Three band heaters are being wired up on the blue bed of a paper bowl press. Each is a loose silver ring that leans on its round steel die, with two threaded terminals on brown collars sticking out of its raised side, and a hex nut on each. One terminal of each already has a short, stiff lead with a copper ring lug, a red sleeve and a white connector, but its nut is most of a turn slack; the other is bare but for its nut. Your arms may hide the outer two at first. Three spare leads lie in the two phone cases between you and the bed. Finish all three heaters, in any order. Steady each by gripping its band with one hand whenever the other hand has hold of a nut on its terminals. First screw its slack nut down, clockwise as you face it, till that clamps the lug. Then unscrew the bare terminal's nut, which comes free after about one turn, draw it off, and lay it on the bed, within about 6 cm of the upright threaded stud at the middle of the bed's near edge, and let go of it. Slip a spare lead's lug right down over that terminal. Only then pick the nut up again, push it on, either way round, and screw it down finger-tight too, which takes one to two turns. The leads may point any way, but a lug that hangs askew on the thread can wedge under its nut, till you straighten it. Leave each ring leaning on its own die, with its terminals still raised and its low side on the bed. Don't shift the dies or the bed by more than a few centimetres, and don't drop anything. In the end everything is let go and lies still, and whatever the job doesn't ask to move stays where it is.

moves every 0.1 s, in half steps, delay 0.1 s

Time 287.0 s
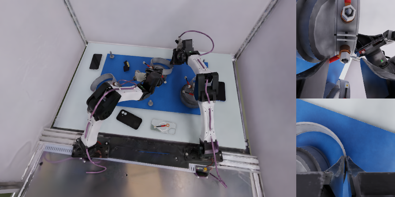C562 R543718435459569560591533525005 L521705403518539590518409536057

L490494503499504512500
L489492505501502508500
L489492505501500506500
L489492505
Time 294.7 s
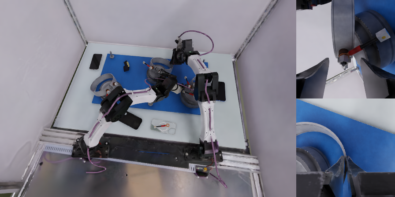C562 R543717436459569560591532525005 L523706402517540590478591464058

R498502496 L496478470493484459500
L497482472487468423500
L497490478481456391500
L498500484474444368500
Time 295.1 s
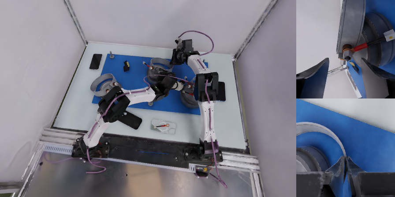C562 R543718435459569560591533525005 L522702400518539590509591459058

L502504486470440354500
L503500490470438347500
L502492496471434340500
L502490498471434338500
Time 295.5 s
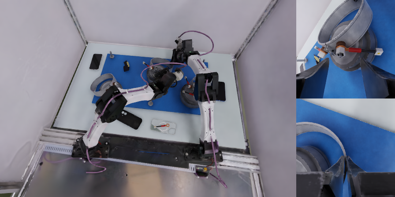C562 R543718435459569560591533525005 L523703399517539590574556462058

L501500494469434339500
L505508491469436341500
L509508493469436339500
L512502497471436338500
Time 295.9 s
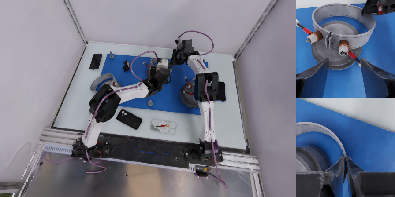C562 R543718435459569560591533525005 L521703399516541590598486490058

L512494499472436336500
L502488504480446363500
L493486507485458395500
L493484509494472430500
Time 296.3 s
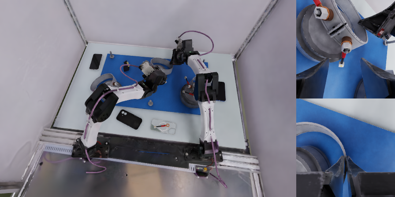C562 R543718435459569560591533525005 L520704399516543589568430521058

L495486507495478442500
L500490504496480446500
L503498506496482448500
L503504510494482450500
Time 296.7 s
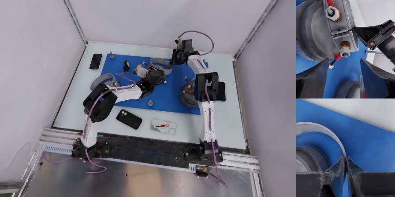C562 R543718435459569560591533525005 L520703400517541590545416531058

L501506510495486462500
L501512510497490474500
L501522508498494486500
L501526508497496492500
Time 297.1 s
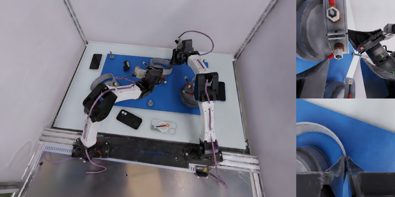C562 R543718435459569560591533525005 L520700402517539590527410534058

L501530510
L501534508
L503534506
L504534503
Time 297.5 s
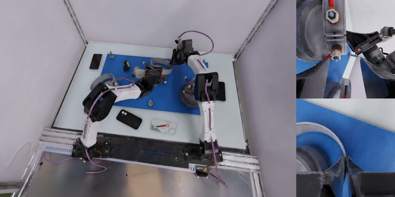C562 R543718435459569560591533525005 L519700403517539590524409535058

L506534503
L506534503
L504530502
L504516502
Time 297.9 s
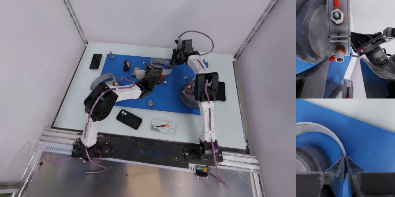C562 R543718435459569560591533525005 L520704403517541590525410536058

hold
L502492502
L502494500
hold
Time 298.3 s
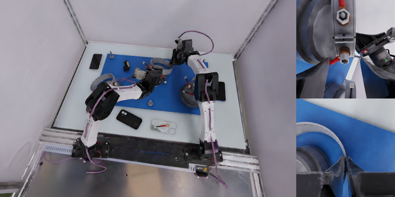C562 R543718435459569560591533525005 L520704403517540590525410536058

hold
hold
L500498498500500500460
L500500498500500498460
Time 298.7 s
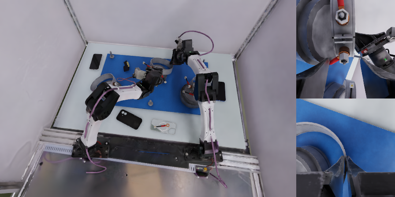C562 R543718435459569560591533525005 L520704403517540590526410536047

L500500498500500498460
L500500498500500498481
L502498500502500496485
L500498500502500496486
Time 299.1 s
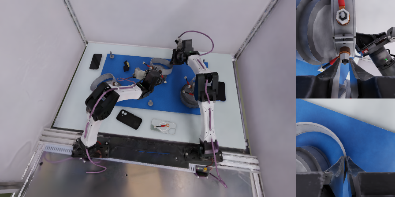C562 R543718435459569560591533525005 L520704403517541590526410536015

L502498500503506512486
L502498500507512525490
L502496500510520547490
L502496500512526563490
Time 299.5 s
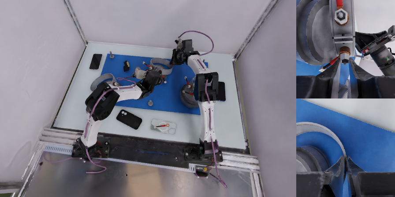C562 R543718435459569560591533525005 L520704403517540590534412533015

L502496500513530573490
L500496500513532579490
L502496500516532581490
L502496500516532583490
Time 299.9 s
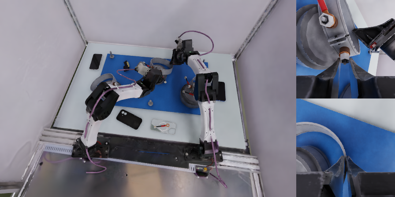C562 R543718435458569559591533525005 L520704403518540590568429518015

L500496500516532585490
L498496502516532585490
L497496504516530585490
L497496504518530584490
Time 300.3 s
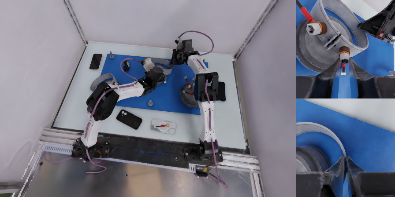C562 R543718435458569559591533525005 L521704403519541589589454503015

L497496504518530586490
L494496503521532590490
L494496503521532592490
L490498503522532596490
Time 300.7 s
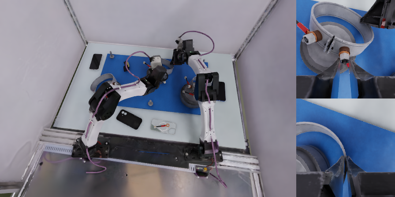C562 R544718435458569559591534525005 L522703403519539590598489484016

R496498502 L488500503520532598490
R498496504 L488502501520534600490
R497496504 L488502501518534601490
R497496504 L488504501518534601490
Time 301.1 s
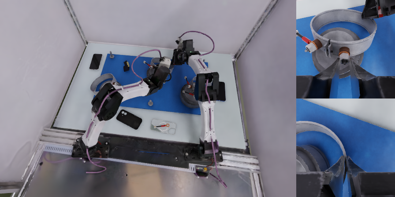C562 R544718435458569559591534525005 L523703403520539590591527469018

R498496504 L490504501518532601490
R498496504 L490504501518532601490
R498496504 L494504499516528587490
R498496504 L498504496513522573490
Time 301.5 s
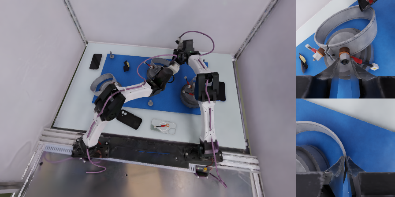C562 R544718435458569559591533525005 L523703403520539590571558459017

R498496504 L500504496511518559490
R498496502 L500504496507510543490
R498496502 L498502498506506530490
R498496502 L498502498502502520490
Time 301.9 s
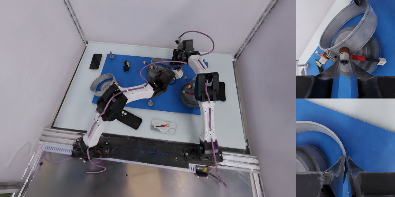C562 R544718435458569559591533526005 L523703403519539590556571457015

R496496502 L498502498502502518490
R496496502 L498502498502500516490
R496496502 L498502498502500516490
R496496502 L496502498502500514490
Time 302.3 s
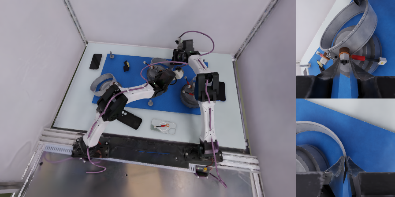C562 R544718435458569559591533526005 L524703403519539590554573458015

R496496502 L496502498501500510490
R498496502 L496502498501500508490
R498496502 L496502498
R498496502 L496504498
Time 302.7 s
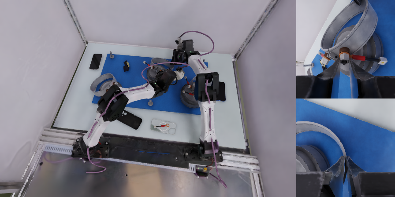C562 R543718435458569559591533525005 L523703403518539590551575458015

R500496502 L496504500
R500496502 L498504500
R502496504 L498504500
R500496504 L498504500502506514490
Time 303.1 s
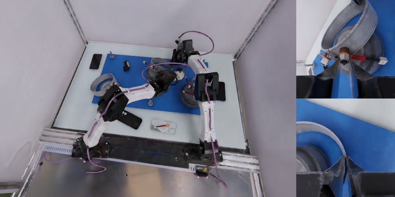C562 R543718435458569559591533525005 L523703403517539591550576458015

L498504500506512530490
L500506498507518545490
L500508498509522555490
L500508498511526561490
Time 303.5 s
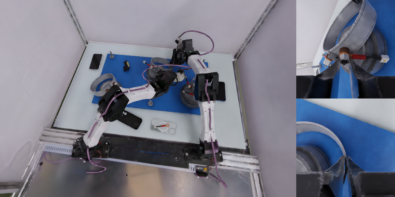C562 R543717435458569559591533525005 L523703403517539591535583458017

L500508500512526565490
L500510500512526563490
L500512500511526559490
L500510500509520541490
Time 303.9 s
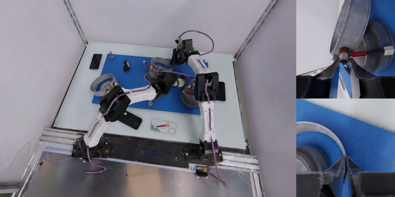C562 R543717435459569559591533525005 L523703403516539591503591460018

L502510500505514524490
L502508500503508508490
L500508500
L502508500
